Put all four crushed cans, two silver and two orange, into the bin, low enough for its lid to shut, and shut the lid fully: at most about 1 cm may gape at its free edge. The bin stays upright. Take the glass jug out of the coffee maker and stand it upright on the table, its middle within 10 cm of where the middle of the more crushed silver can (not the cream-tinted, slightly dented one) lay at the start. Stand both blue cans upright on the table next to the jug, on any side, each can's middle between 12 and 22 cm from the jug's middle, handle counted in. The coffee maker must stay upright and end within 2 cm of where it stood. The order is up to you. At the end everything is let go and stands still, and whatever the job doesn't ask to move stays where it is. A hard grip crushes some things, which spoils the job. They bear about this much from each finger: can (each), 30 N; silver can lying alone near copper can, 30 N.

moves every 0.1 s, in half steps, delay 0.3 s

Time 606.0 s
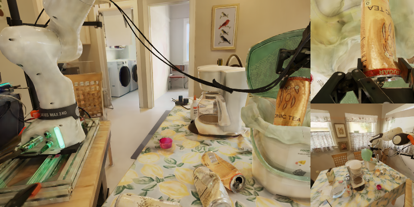C516 R595531368499589545410480539058e483452376

R514598498514518517500
R509576498512514514500
R503574500511512512500
R497566500509510511500
R494562502508510512500
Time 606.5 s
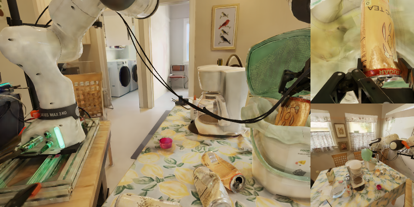C516 R598546368497587550414473542058e488464373

R496558501506512510500
R497552500507512508500
R497548500505510506500
R494542500505508506500
R490540501505508506500
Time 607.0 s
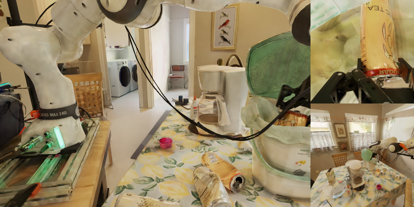C516 R598554369496585552415470543058e490470372

R489540502505508506500
R486540502505508506500
R484540503505506506500
R486532502505506506500
R486526502505504506500
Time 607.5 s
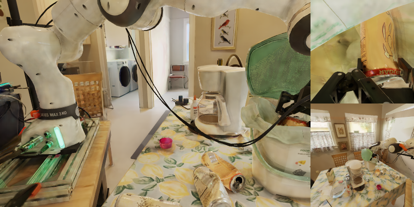C516 R598558369497585552416470545058e490471372

R487520501505504506500
R490518501505504506500
R490518501505504506500
R490518501505504506500
R489518499504504505500
R490514498502504506500
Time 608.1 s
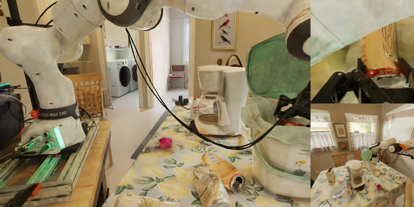C516 R597560370497585552416469545058e490472372

R494508500
hold
hold
hold
hold
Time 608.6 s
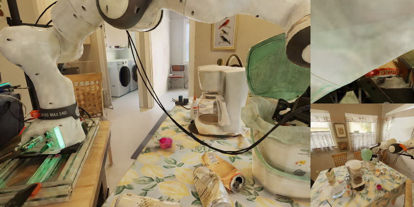C516 R596563369496584555418466546058e490473371

R499498496
hold
hold
hold
R500502500500498500513
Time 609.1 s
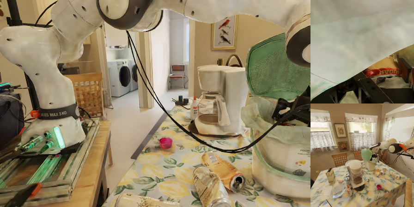C516 R596562370496584554418466546058e490473371

R500502500500500500513
R501502502499500498511
R503504500
hold
hold
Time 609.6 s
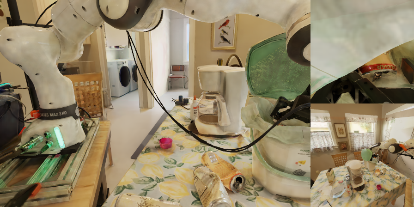C516 R596562369495584554418466546071e490473371

hold
hold
hold
hold
hold
hold
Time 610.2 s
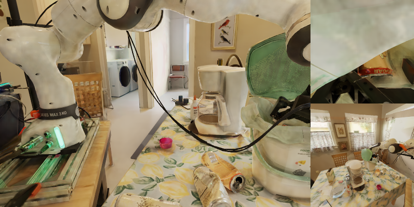C516 R596562370496584554418466546071e490473371

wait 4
R497496500
R497496500
R497496500
R498496501
R498496501
R498496501
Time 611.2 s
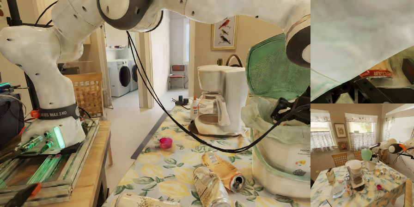C516 R596563369496584553418467546071e490473371

R498496501
R498496501
R498496501
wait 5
R502476487
R503450476
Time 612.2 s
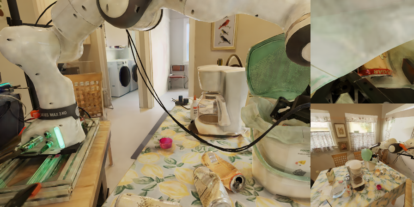C516 R596562369496585553418467546071e490471371

R495418461500502503500
R485392452498504507500
R455390449492514515500
R431396451486524523500
R410420461481528530500
R396440472481530533500
R399458482481528530500
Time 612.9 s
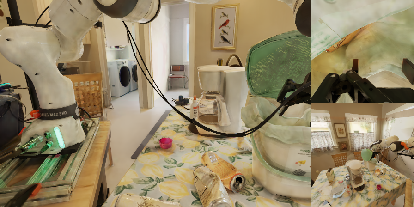C516 R594546361497586550420468551071e486463370

R398472483481530530500
R399482479478534530500
R412490481480530526500
R412498479479530524500
R411506474478532527500
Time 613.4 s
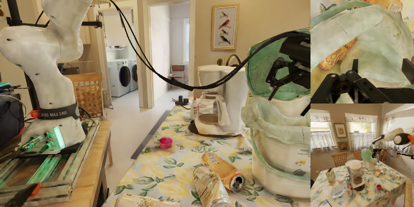C516 R578537354490590542436462567071e479447373

R423510479479530524500
R424518477479530524500
R422524475478530527500
R429526477480526526500
R431530476480528526500
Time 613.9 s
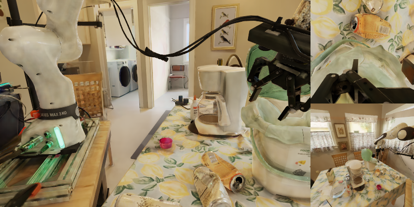C516 R562538349484592535454462580071e472437376

R431536473480528526500
R437534473479528524500
R435538472479528524500
R434540473477528525500
R438538475479526524500
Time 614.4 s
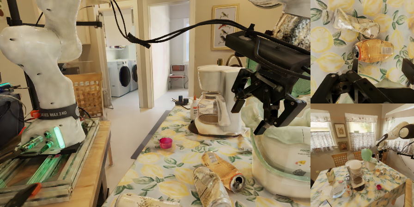C516 R548544343474592530474464590071e470434378

R438540475477528525500
R437544473477528525500
R441544472477526525500
R442548471477526525500
R443552468474528525500
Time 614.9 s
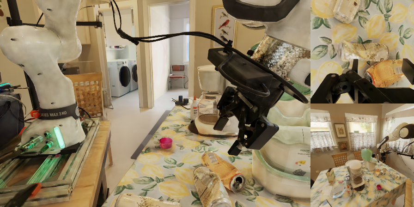C516 R534552338465590526494470595071e469433378

R448554468474526525500
R448558468474524525500
R455556470476522524500
R465550472477520523500
R473544473479516518500
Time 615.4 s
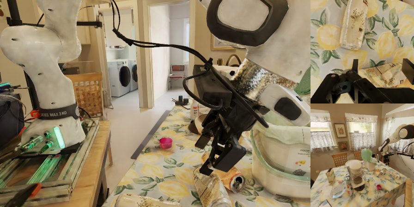C516 R520560334457587523513481597071e470434378

R487532476482512516500
R493526480485510513500
R495524483484508512500
R497522481485508510500
R497522481486506512500
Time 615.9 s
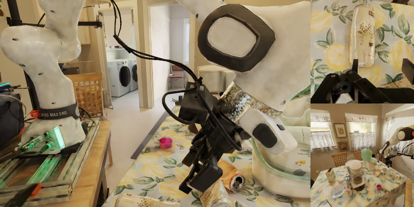C516 R512567331451584522524489596071e472437377

R498522483486506512500
R498522483486506512500
R498522483486506512500
R502518485487504509500
R507514486488502508500
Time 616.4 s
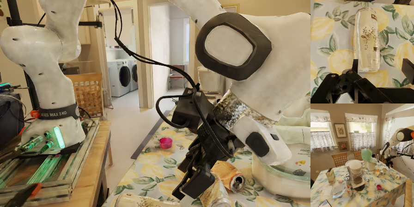C516 R509569330449583521529493596071e473438377

R509510486490500506500
R512508487491500505500
R512508487491500505500
R512508487491500505500
R512508489493500504500
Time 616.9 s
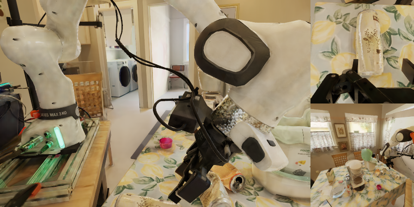C516 R508571330447583521530495595071e474439377

R512508492495500504500
R510506494
R507504496
hold
R500496503
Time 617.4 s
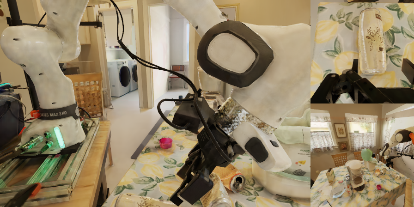C516 R509572328446582517530500595071e475440377

R497494505
R497494505
R497494505
R497496503
R498496501
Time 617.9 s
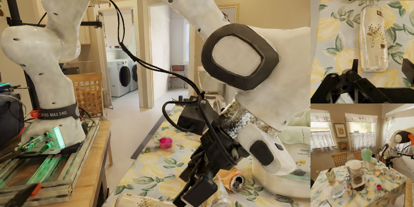C516 R510572328445582517530500595071e476441377

hold
hold
hold
R500496503
R500496503
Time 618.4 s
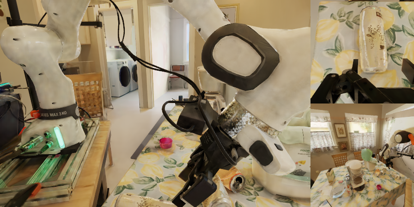C516 R509572328445582518530500595071e476441376

R500496503
hold
hold
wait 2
R496502501
R496502501
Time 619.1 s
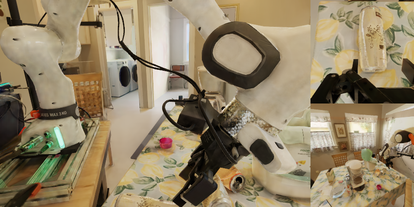C516 R510572328445582518530500595071e476441376

R491524502500500500508
R487548501500502500508
R484572500499502498507
R487586498
R492586497
R497580497
R500570497
R503560497
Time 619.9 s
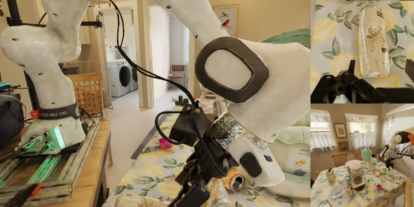C516 R506579329445581518530499595079e477443375

R506552498
R507542496
R509540498499504496500
R509540498499504496500
R509540498
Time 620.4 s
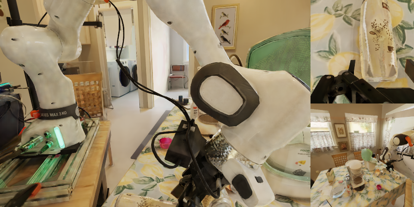C516 R504587329444581517530500596079e480447374

R506542498
R507538496
R509532498
R510528496
R510524496
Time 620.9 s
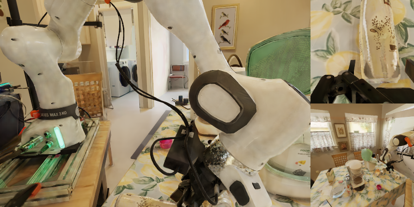C516 R503590329444581517530500595079e480449374

R510524496
R510524496
R507520496
R506514495
R506508495
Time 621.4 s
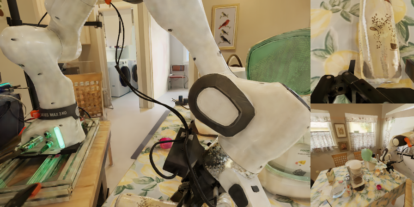C516 R504592329445582518531500595079e481450373

R506502495
R503498495
R500496497
R499496498
R497496500
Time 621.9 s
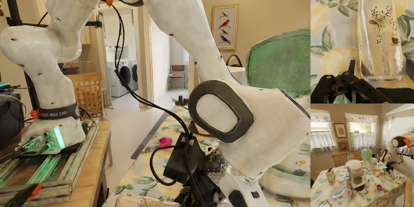C516 R505594329446582518531500595079e482451373

R497498500
R497498503
R497498503
R497498503
R497498503
R497498503
R497498503
R497498503
hold
R498498501501500502480
R500498500500500500480
R500498500500500500482
R502498499500500500492
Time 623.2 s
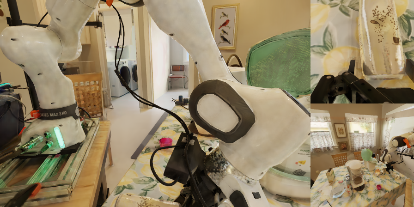C516 R505594329446582518532500595077e482451373

hold
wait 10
R500480500
R501458502
R511424506502496496500
R522398513504492489500
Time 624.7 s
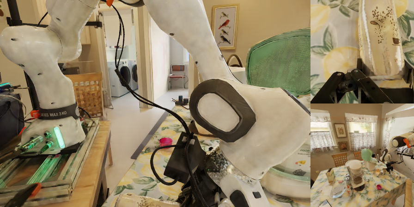C516 R505593329446582518532500595059e481450373

R541378523505486482500
R550370533507480475500
R558372542509476471500
R562376549511474470500
R537414539507482478500
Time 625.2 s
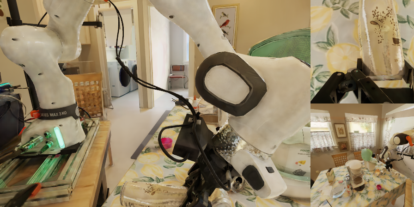C516 R512578330450585518527495596059e477443376

R512450526504488486500
R492482515502494496500
R484500509
R486504505
R488502505
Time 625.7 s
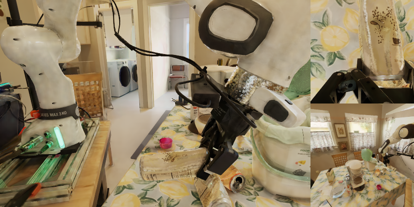C516 R522562335460590517516488598059e469433379

R493500501
R496498498
R499496496
R500496494
R500498497
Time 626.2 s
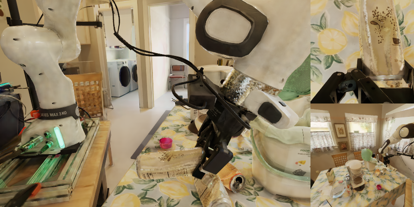C516 R520563336459589517515488598059e468432380

hold
hold
R527470513502494490500
R556436525506486479500
R577404536509480471500
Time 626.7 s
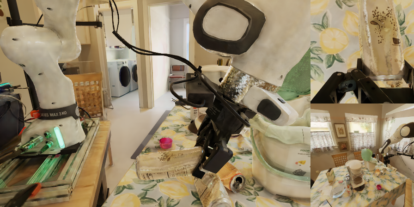C516 R520563336460590517514488598059e466430380

R587386541512476468500
R589380544515474466500
R589384547515474466500
R586388547516474467500
R586392547516474467500
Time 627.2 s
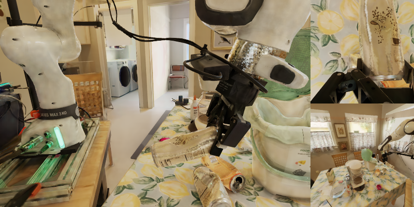C516 R533548341473595515500485599059e460425382

R589394547516472470500
R589394547516472470500
R589396547516472470500
R588398545517472471500
R577412539516476476500
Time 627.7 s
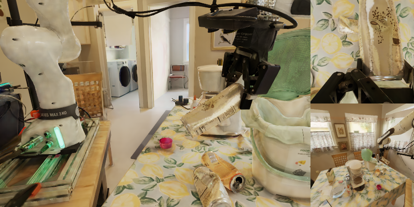C516 R549526349492598517480482596059e453420385

R566426533515478481500
R544456523512484489500
R527480516510490496500
R516496510508494501500
R512502508508494501500
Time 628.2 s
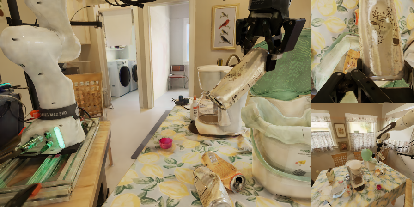C516 R562510355506597522464482592059e450418386

R512502508508496501500
R512502508508496501500
R512504505507496502500
R511506501
R509506498
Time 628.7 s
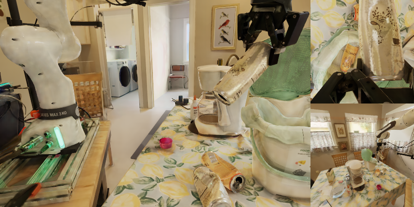C516 R562508356506597524462480591059e451418386

R506504498
hold
hold
R497496500
R497498500
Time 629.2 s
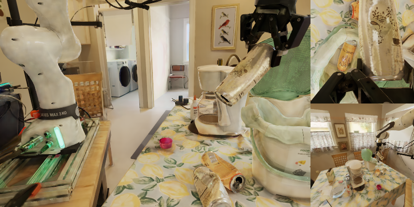C516 R564510356505597526461478589059e453420386

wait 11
R523502501503496497500
R551506501508490493500
R579508500511484491500
R602514495512482489500
R613518492513482491500
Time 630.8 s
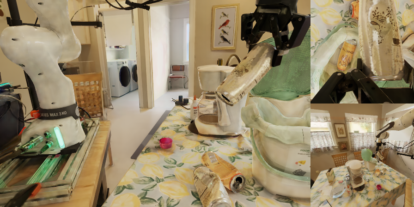C516 R565509357506596527460477589059e455421385

R617522494516480491500
R621524495516480491500
R619524497516480491500
R613538502516478491500
R604552507516478491500
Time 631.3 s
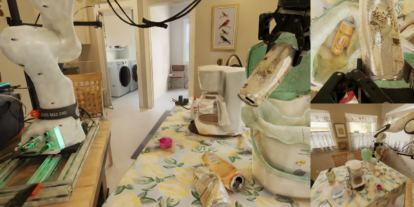C516 R580510359508593536448473581059e466430381

R594560508516480491500
R578576507515482490500
R562586504514484488500
R548588503512486487500
R533590498511488485500
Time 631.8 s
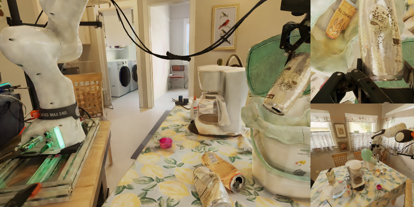C516 R595518363507589545437469571059e479445376

R522592494508488482500
R513590494507490483500
R503584495507494486500
R499572496505496490500
R496560495503498492500
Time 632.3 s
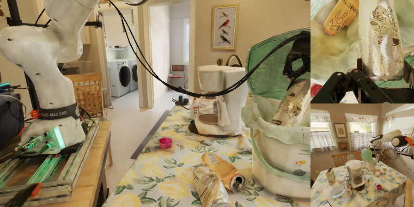C516 R599535365507586550428470563059e484454373

R497548497503498495500
R500540497503500495500
R502534496503502495500
R505530496503502495500
R505528496503502495500
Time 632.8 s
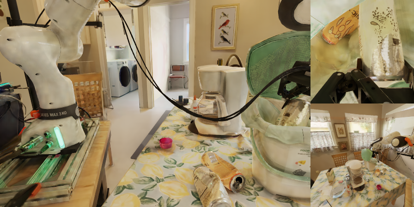C516 R597546365507585551425470560059e484455372

R505528496503502495500
R505528496503504495500
R506526495502504496500
R506522495
R509516495
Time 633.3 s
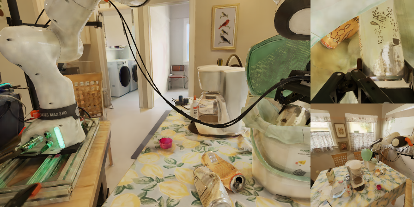C516 R596549366508585552425471559059e484456372

R509512495
R508512493
R508512493
R508512493
R506510495
R505508496
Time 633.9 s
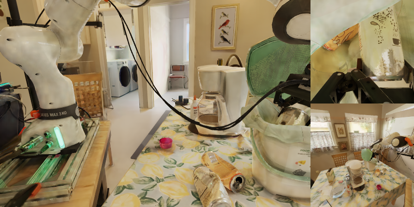C516 R596551366508585552425471560059e484456372

R504504499
hold
hold
R501498502500498500513
R500498500500500500513
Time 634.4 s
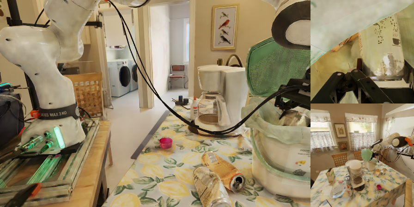C516 R596552365510585552426471560059e484456371

R500498497500500500511
hold
hold
hold
hold
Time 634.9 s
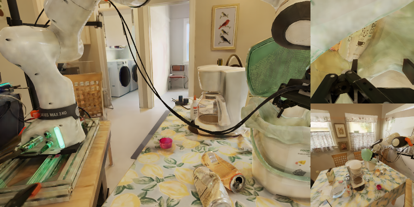C516 R597552365510585553425471560073e484456371

hold
hold
hold
hold
hold
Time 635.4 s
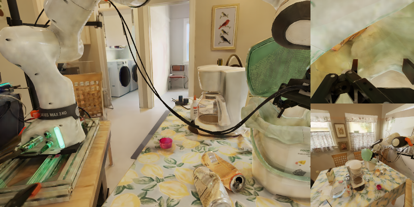C516 R597552365510585552425472560072e484456371

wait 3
R496476490
R494452478
R482426468497496500500
R470406460493494501500
R441416466484488500500
R415432476474482501500
R418460492479484503500
R403478505474482501500
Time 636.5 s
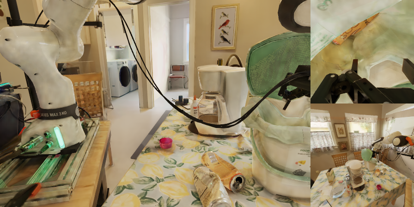C516 R596541359511585551424474559072e481452370

R393492509469480498500
R392500510469480498500
R381498513466478498500
R376496513463476495500
R383496512468478494500
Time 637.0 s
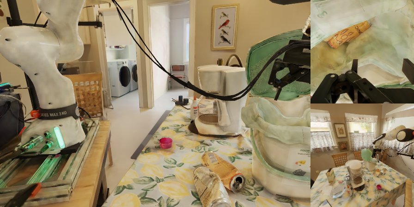C516 R584536358507592540417483553072e473439375

R378498516465478493500
R374502517464476492500
R391502515468480494500
R389508522467476492500
R389514525464472492500
